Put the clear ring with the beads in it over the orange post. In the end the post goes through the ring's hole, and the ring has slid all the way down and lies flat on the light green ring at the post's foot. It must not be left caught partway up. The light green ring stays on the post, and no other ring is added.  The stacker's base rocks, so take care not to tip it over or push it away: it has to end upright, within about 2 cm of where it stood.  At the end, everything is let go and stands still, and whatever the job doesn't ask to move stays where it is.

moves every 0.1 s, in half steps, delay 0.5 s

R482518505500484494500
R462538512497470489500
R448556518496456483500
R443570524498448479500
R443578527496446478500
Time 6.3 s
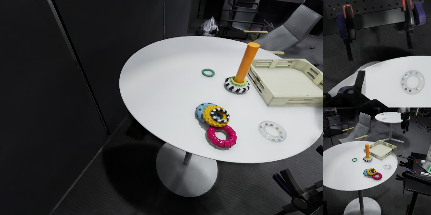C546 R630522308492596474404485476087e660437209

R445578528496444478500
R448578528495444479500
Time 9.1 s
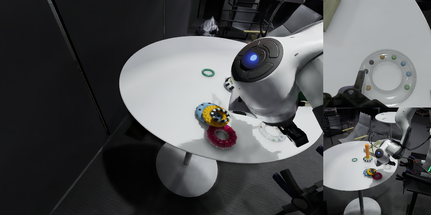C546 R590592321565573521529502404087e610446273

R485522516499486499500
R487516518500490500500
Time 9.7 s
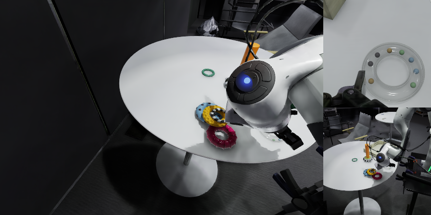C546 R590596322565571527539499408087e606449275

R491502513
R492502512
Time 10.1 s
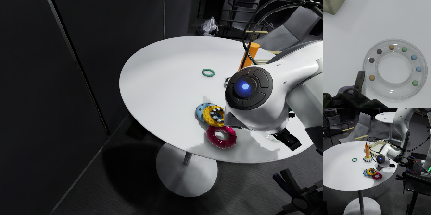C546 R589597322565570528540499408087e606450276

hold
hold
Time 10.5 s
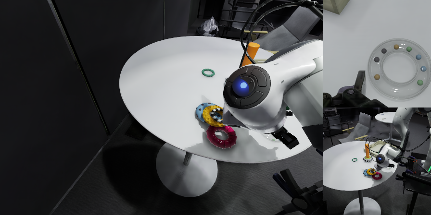C546 R588597324565570529541500409087e605451276

R512516505
R520530510
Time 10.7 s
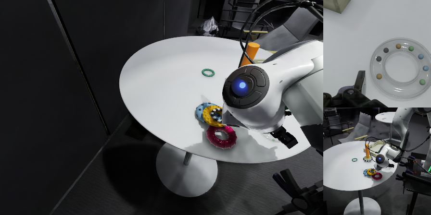C546 R588598324565570529541499409087e605451276

R522532509
R527536509
R526532507
R526528507
R520520505
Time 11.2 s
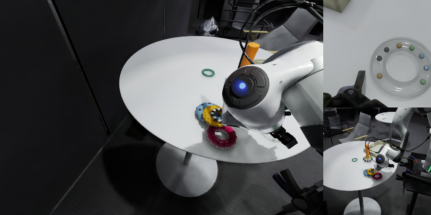C546 R589599325565571529542499409087e605451276

R519516503
R517514502503504503500
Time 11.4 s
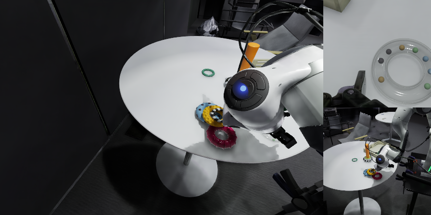C546 R591601326565570529542498409087e604453278

R517514502503504503500
R517512499503506503500
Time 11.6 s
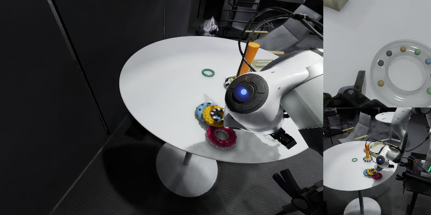C546 R592603326565570529543498410087e604454279

R518514501503506503500
R518514501504506504500
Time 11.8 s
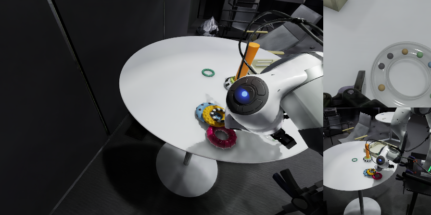C546 R593605327565570529543497410087e603454279

R517512499504506504500
R514510496504506504500
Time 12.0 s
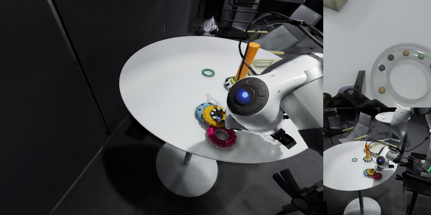C546 R594605328565570529544497410087e603455280

R511506494503504503500
R508504494503504503500
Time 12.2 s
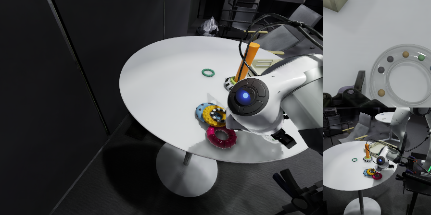C546 R595606328565570529543497410087e603455280

R508502494503504503500
R507502493503506503500
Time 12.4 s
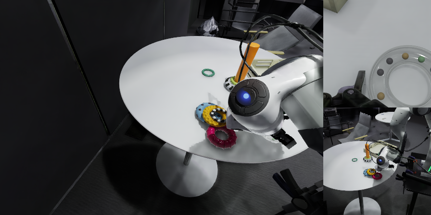C546 R596607329565570529543498410087e603456281

R507502493
R505500494
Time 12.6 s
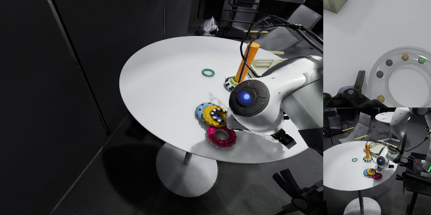C546 R596607329565570529543498410087e603456281

R503500494
R500498494
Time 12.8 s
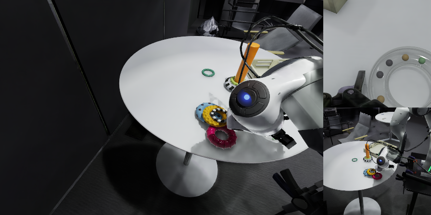C546 R596607329565570530543498410087e603456281

R498498496
R498498496
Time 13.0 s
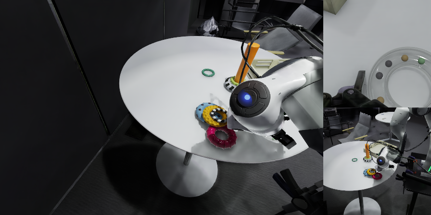C546 R597607329565570529542499409087e603456281

R500498497
R500498497
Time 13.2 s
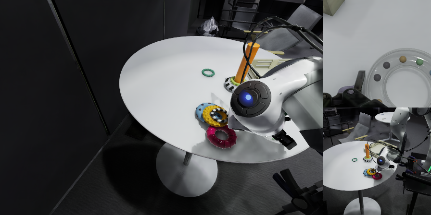C546 R597608328565570529541499409087e603456282

hold
hold
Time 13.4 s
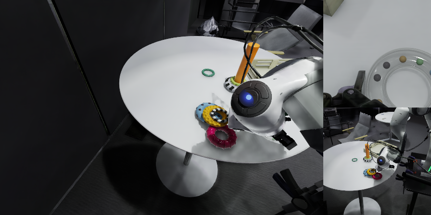C546 R597608328565570529541500409087e603456282

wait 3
R501498501500498500460
R501498501500498500460
R503498500500500500460
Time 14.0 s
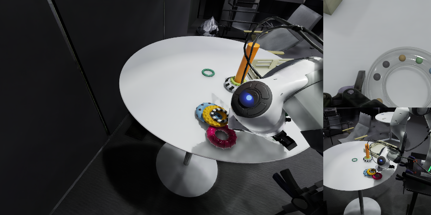C546 R597608328565570529541500409087e603456282

R503502500500500500460
R499500504500500500460
R499500504500500500460
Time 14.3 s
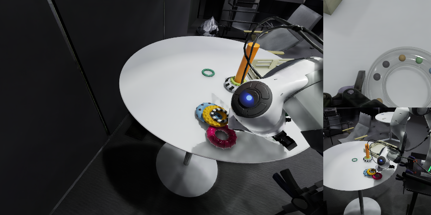C546 R597608328565570529541500409085e604456282

R499500504
hold
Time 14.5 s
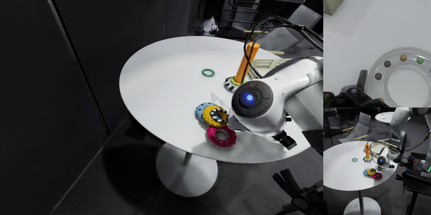C546 R597607328565570529541499409084e604455281

hold
hold
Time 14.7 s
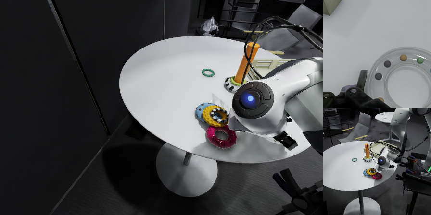C546 R597607328565570529541499409084e604455281

R499478504
R499454504
R499410507
R500372506
R505342507
R505326507
R504324517
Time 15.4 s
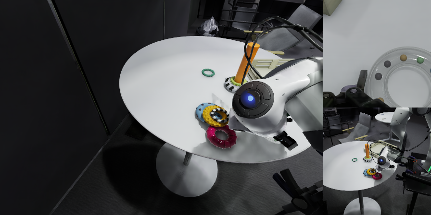C546 R597607328565570529541500409084e604455281

R503330527
R500348548
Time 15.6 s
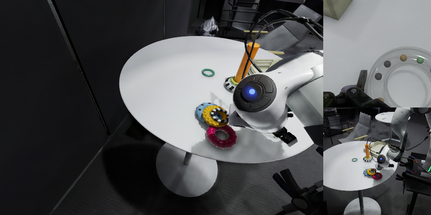C546 R596601330564571530542501409084e607451278

R495364565
R488396576494502497490
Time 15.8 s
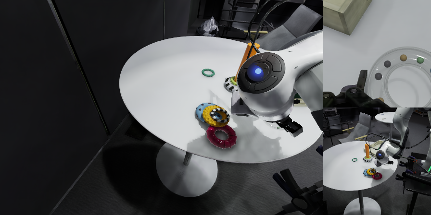C546 R595590333564571530542501409084e612446274

R483426579494504497490
R480450579493504496490
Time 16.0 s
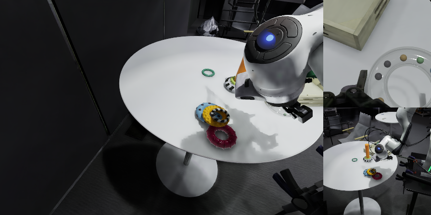C546 R594577336564571531542502409084e617441268

R484472556493504496490
R480486560491504495490
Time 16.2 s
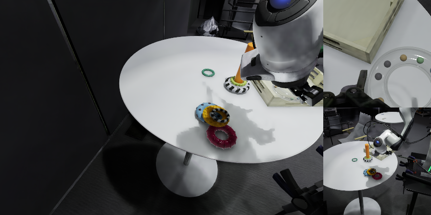C546 R594566341563571532543503410084e621438265

R476494568491504495490
R471494582491504495490
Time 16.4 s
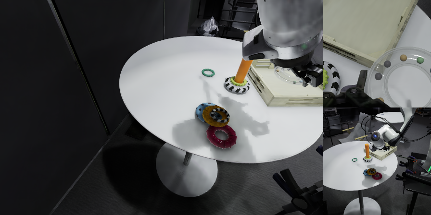C546 R593559348563571532543503410084e623437264

R476498568494504495490
R475504572494504495490
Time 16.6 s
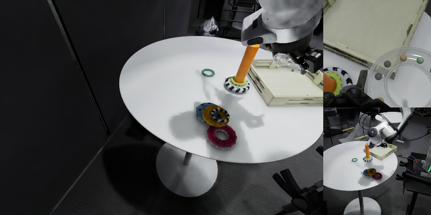C546 R593555353562571533543504410084e623438265

R474508576494504495490
R472508585494504495490
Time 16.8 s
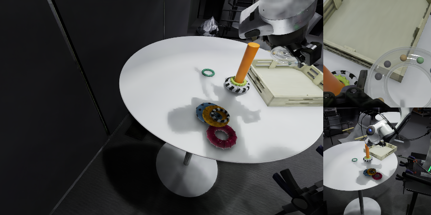C546 R592554358563571532543503410084e622439267

R477506573494504495490
R479510568494502495490
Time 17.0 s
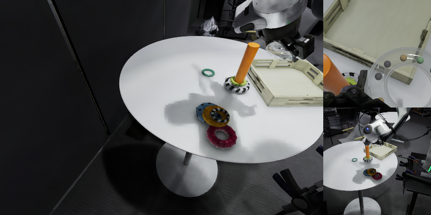C546 R591553364562571532543503410084e620440270

R480512558494502495490
R478510551495502493490
